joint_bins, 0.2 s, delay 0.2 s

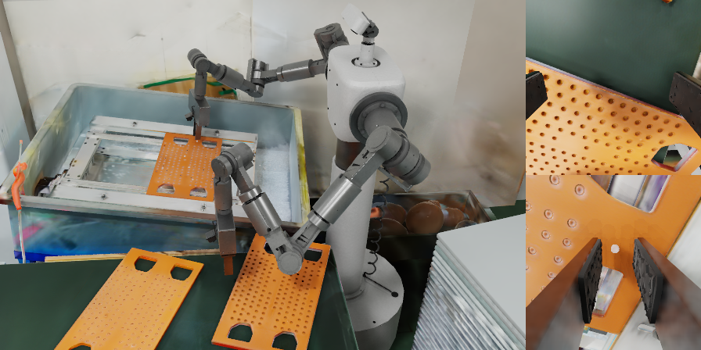R joints 156 -62 -118 -75 45 120 4, 559 -416 2, 13 -1 -99, 25 -97 5, 22. L joints -132 -76 114 -112 -44 140 -48, 478 429 80, -1 -1 -100, 4 -100 1, 94. Camera 504 1620 1180, -9 -82 -56, -99 11 0

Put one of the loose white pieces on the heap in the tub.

123 128 127 129 127 122 128 57 128 128 128 128 128 128 128 255
